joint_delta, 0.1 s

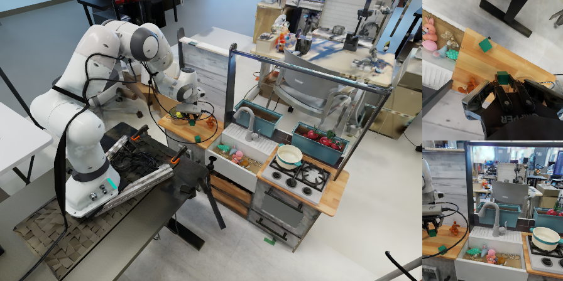R joints 5 50 0 -107 3 160 -27, 607 54 234, 2 1 -100, -49 87 0, 29. Camera -171 -677 1152, 56 42 -71, 60 -80 0

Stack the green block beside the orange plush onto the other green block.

R506458495465497478505471
